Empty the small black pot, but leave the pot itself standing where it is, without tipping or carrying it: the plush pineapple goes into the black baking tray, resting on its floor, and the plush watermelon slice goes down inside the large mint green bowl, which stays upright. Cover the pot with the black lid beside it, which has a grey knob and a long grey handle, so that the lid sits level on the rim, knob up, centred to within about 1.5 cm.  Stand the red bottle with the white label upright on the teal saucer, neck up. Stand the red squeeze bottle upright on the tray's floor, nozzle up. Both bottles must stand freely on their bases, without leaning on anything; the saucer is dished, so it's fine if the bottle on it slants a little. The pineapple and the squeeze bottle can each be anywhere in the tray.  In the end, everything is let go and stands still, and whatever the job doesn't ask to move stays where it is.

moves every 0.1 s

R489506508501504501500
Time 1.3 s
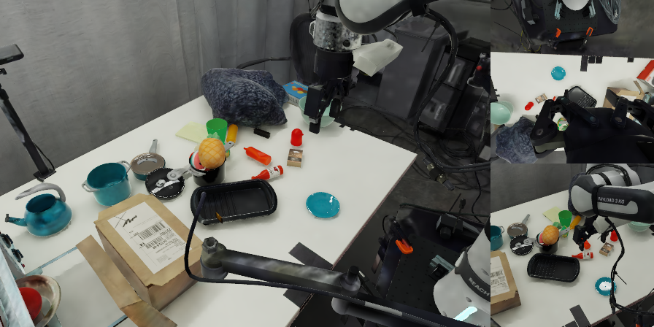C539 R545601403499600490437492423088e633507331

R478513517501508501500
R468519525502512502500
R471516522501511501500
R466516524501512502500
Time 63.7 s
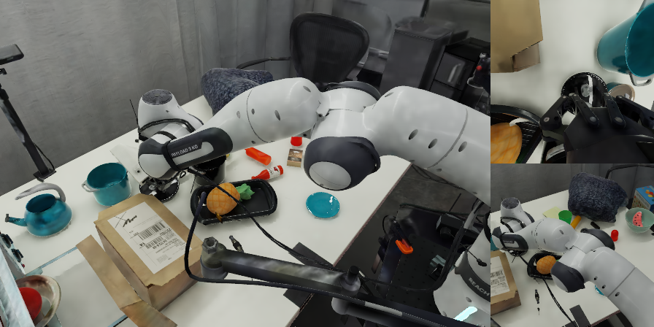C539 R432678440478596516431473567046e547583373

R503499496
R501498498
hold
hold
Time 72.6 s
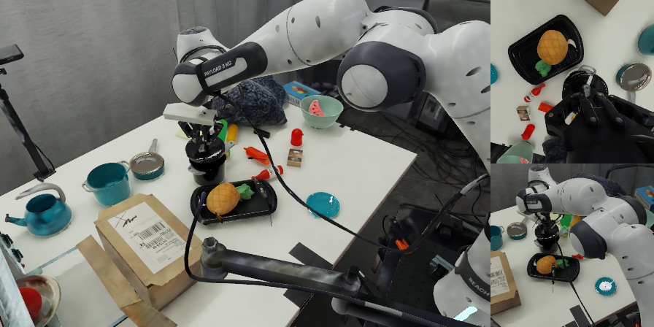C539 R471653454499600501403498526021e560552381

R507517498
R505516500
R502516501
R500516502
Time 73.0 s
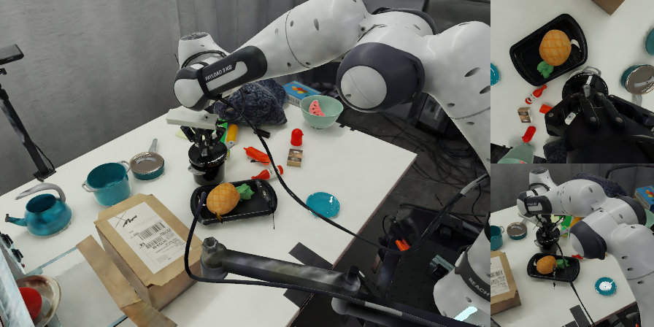C539 R472656453500600500403500526021e560552381

R500516503
R499516503
R499514503
R499510502
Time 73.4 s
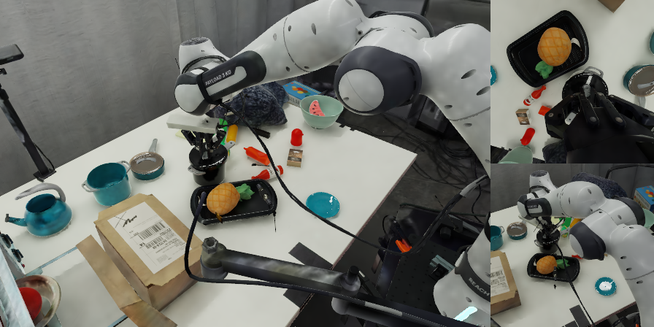C539 R472659454500600500403500525021e560553381

R499507502
R499507502
R499507502
R499506502
R499506502
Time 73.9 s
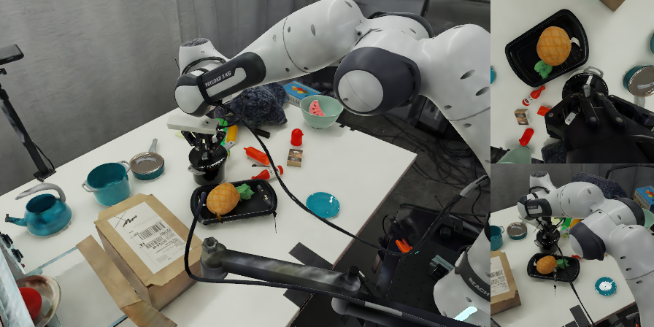C539 R472660454500600500403500525021e559554381

R500505502
R500503501
hold
hold
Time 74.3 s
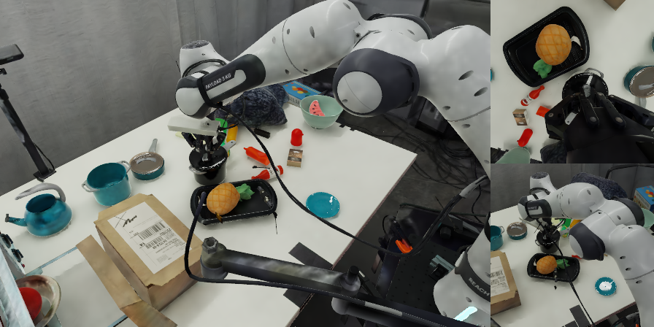C539 R472661454500600500403500524021e559554382

hold
R499499500499501500525
R499499500500501500525
R499499500500501500525
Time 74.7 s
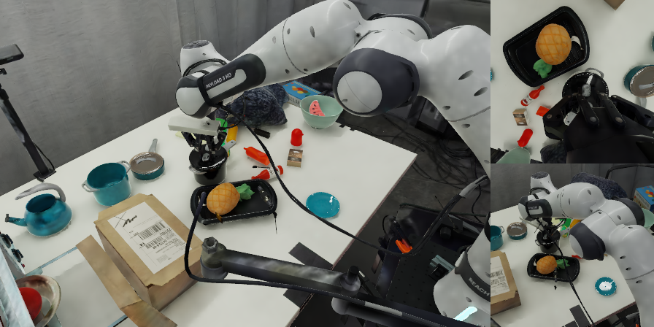C539 R472661454500600500403500524034e559554382

R499499499500500500516
R498499499500500500507
R498499499
R498499499
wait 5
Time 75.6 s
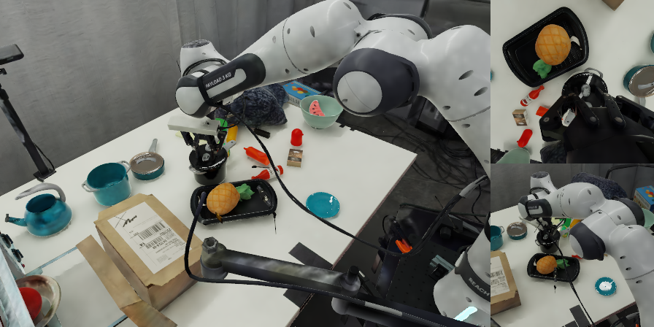C539 R472661454499600500403499524046e559554382

hold
hold
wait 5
R503480501500501499500
R505458501500502499500
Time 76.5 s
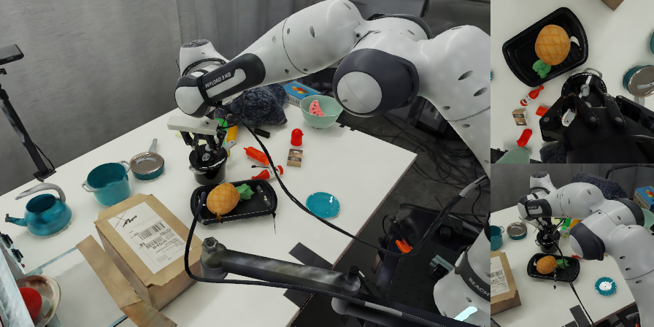C539 R472660455499600500403499524046e560554381

R519458501501508498511
R534463499502515497511
R548479497503520495508
R559494494503522494500
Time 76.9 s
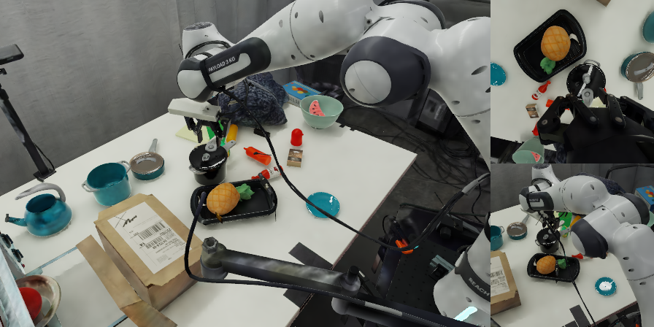C539 R477650458502600503407501537056e562548380

R552500491503518495500
R553502492505518496500
R554502492506519496500
R548501492506517496500
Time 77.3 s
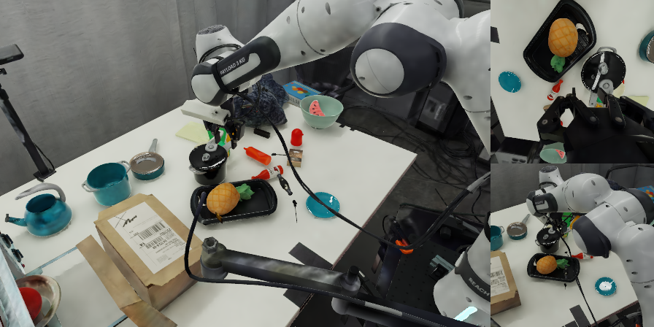C539 R490652458507600504416504554056e564542376

R551500492506518496500
R554500492506519496500
R548500493506516496500
R551501493506517496500
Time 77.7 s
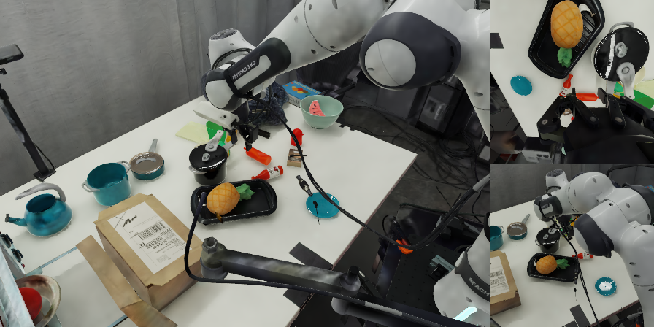C539 R502654459512599507427505568056e566538374

R552501492506518496500
R546500492506515497500
R544505492506516496500
R540509491506516496500
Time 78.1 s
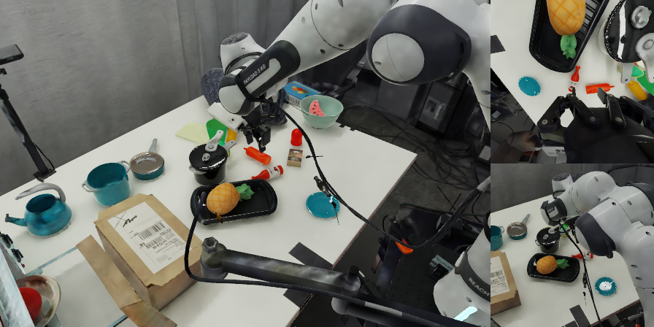C539 R513656459518598508440504580056e567535372

R535510491506515497500
R527514492505513497500
R520514493505511498500
R514515494504509498500
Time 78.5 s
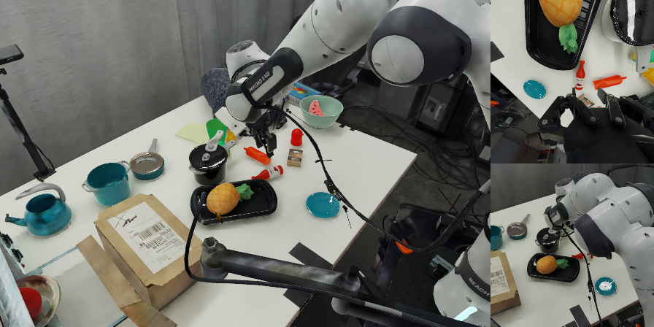C539 R519659458522597508452503588056e567535371

R511515496504507498500
R509515497504505498500
R508514498504504498500
R508513498503504498500
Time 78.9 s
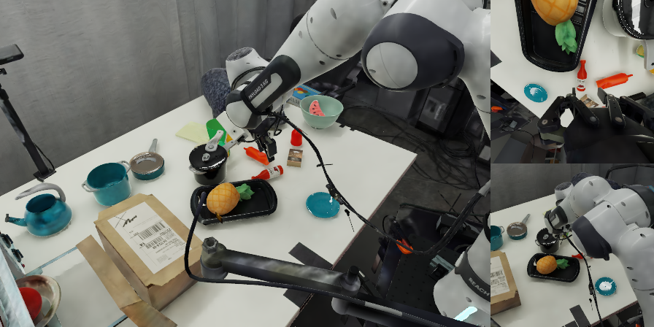C539 R520663458524597508458502591056e566537371

R507512499503504499500
R507510499503504499500
R505507500503503499500
R504504499
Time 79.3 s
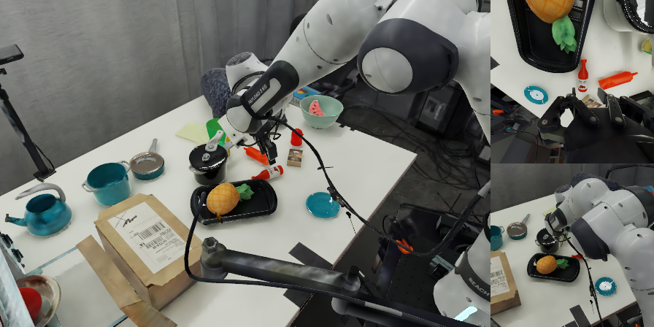C539 R521665458525596508461502592056e564538371

R503503499
R502502499
R502502499
R503502499
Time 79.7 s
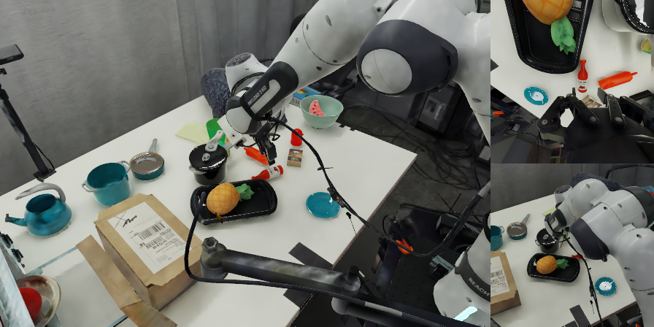C539 R521666458525596509462501593056e564538371

R504501499
R504501499
R504500498
R502499498
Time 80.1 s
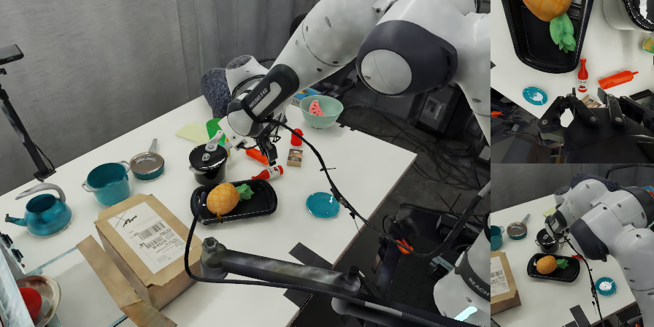C539 R522667458526596510462500592056e564538371

R501498498
R500497498
R500497498
R500497499
R502512500
R504524501
R505533501
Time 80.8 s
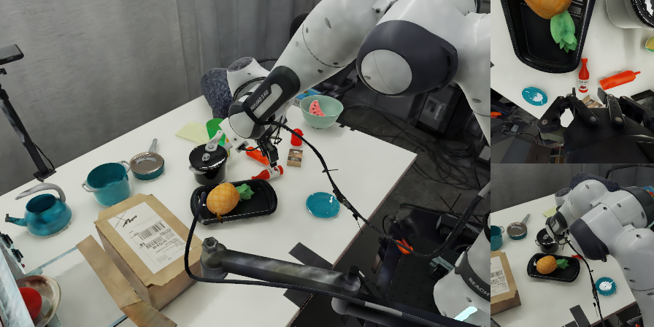C539 R523668458526596511462500592056e564538371

R503533502
R501533503
R499530504
R498527504498502502500
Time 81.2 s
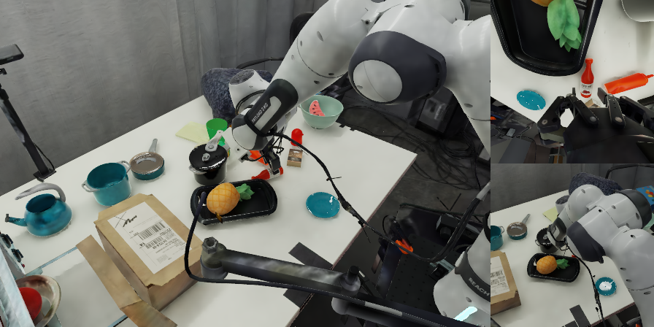C539 R525675457527595512461500592056e562541372

R497522504498502503500
R496520504498502503500
R495518504498502503500
R495519503498502503500
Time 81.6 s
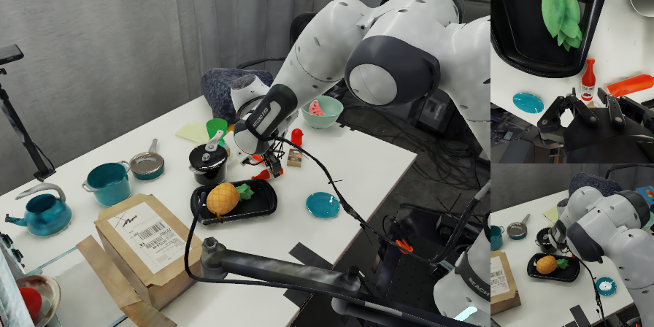C539 R525679458527595512461499592056e561543373

R495520503498502503500
R495520503498502502500
R495519503498502502500
R494516503498502502500
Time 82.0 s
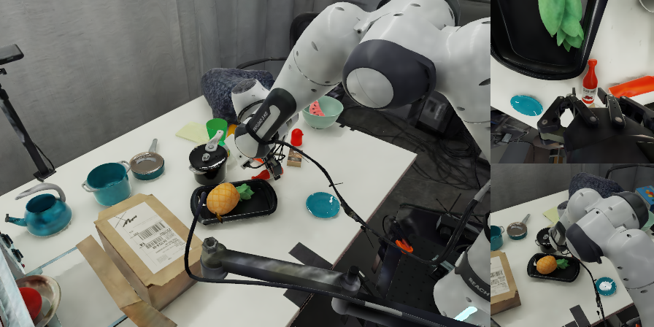C539 R526681458527595512461499592056e560544373

R493513503498502503500
R493511503498502503500
R493510504498502503500
R494510503497502503500
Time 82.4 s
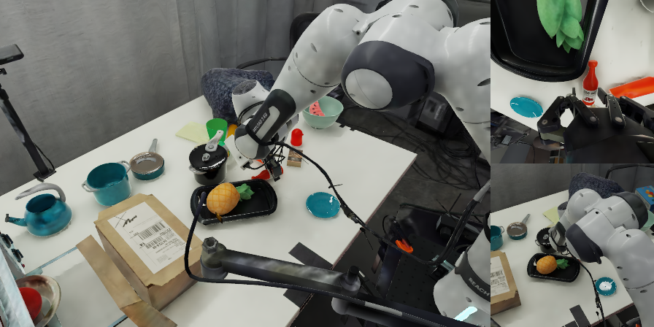C539 R526682458526596512462499592056e560545374

R494509504498501502500
R495507504
R497504503
R498502501
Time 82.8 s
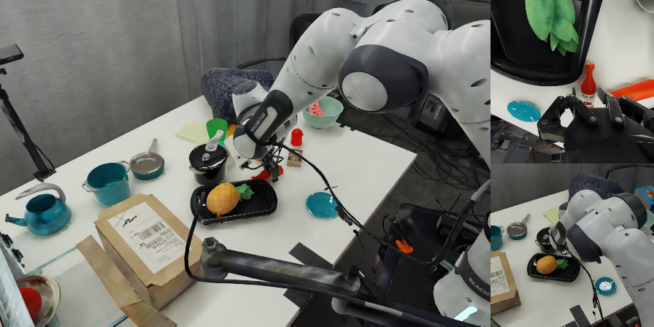C539 R524684459525596510463500593056e560547375

hold
hold
R501498499
R501498499
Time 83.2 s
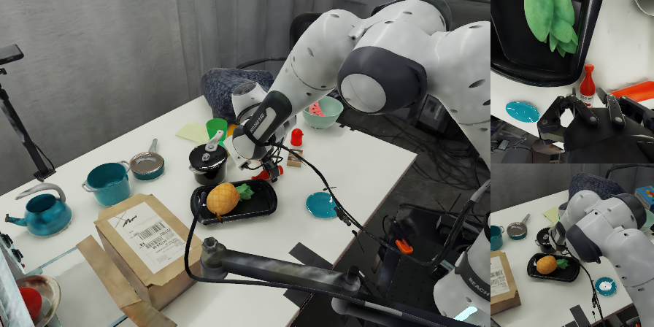C539 R524685459525596510462500592056e560547375

R502498499
R502498499
R502498499
R502498499
R502498499
R502498499499500499460
R502498499499500499460
R501498499500500500460
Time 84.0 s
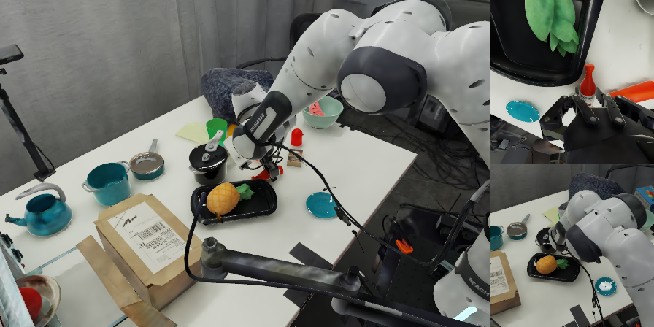C539 R524685459525596510462500592039e560547375

R501498499500500500460
R501499498500500500466
R501500498500500500468
R501500498500500500469
